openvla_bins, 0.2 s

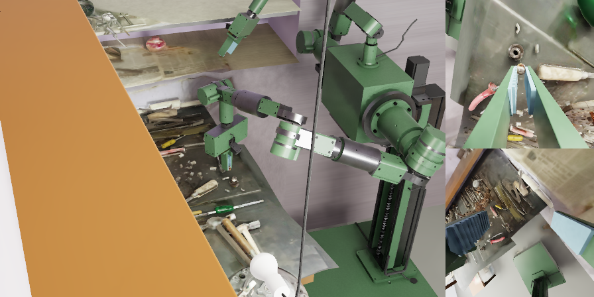R 13 -349 2130, -55 75 37, 31 -23 92, 86. L 13 52 1915, 1 82 57, -67 43 -60, 10. Camera 1220, 0 -82 -58

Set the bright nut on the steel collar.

128 128 128 128 128 128 253 136 137 134 128 127 128 0
